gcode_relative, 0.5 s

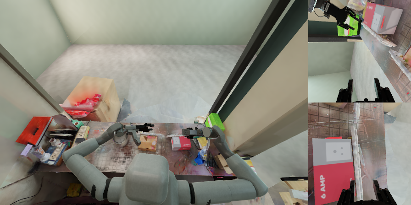R 426 -274 138, 34 43 -84, 92 0 38, 38. L 440 18 194, 27 -90 -33, -22 28 -94, 43. Camera -52 -32 1102, 64 4 -76, 5 -100 -1

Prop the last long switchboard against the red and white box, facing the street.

M2
